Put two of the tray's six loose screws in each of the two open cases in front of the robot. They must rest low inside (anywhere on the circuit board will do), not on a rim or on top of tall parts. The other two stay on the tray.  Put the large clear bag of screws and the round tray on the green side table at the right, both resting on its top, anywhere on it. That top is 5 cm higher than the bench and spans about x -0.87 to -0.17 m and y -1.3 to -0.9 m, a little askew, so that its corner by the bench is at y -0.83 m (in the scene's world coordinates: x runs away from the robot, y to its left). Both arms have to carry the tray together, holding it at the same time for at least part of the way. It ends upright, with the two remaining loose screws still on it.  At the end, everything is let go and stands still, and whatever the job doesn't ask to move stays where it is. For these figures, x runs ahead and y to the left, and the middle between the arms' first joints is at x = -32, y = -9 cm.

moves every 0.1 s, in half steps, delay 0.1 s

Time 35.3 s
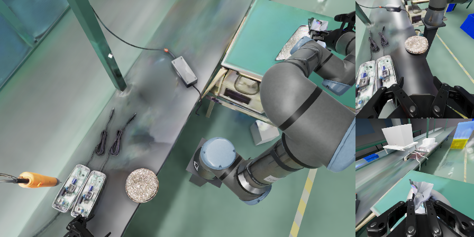C571 R637701416486565574599508513024 L431744235539582542574500432087

R498530524469498482490
R496526531471498486490
R496522537472498491490
R494522538471500492490
R494522541470500495490
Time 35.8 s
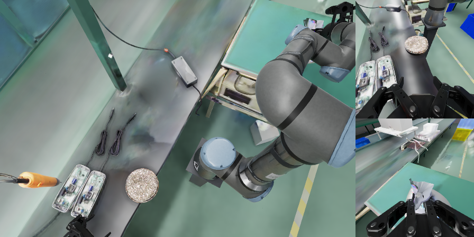C571 R636705420491577563599501513023 L431744235539582542574500432087

R493524542469500496490
R493524542469500496490
R493526542469500496490
R492528541469500496490
R493530539468500495490
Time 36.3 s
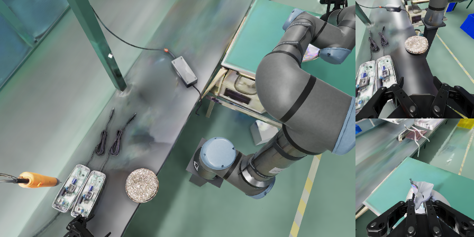C571 R635707426493586551599500513023 L431744235539582542574500432087

R493530539468500495490
R493532539466500496490
R494532538466500496490
R493534537468500498490
R495536535469500496490
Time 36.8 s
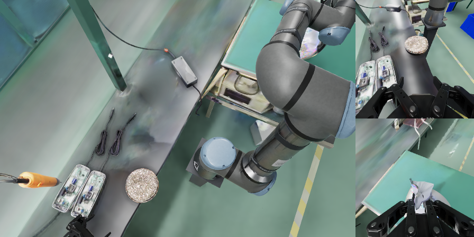C571 R635710432495592538599500513023 L431744235539582542574500432087

R493536534469500496490
R495538532469500496490
R495538532468500495490
R495538532468500495490
R495538532468500495479
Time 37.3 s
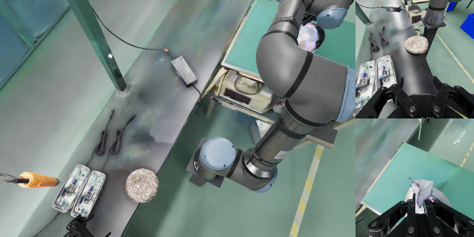C571 R634716438497598521599500513019 L431744235539582542574500432087

R495538532469500496483
R495542530469500496490
R496542528469500496500
R500500500500500500500
R500500500500500500500
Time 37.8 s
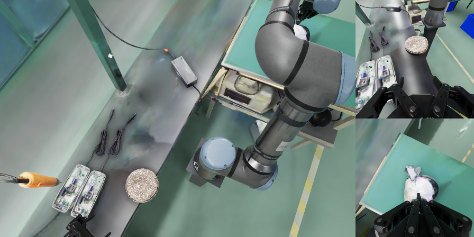C571 R633720443499600507599500513000 L431744235539582542574500432087

R500494494
R500496494
R500500494
R500502494
R502502496
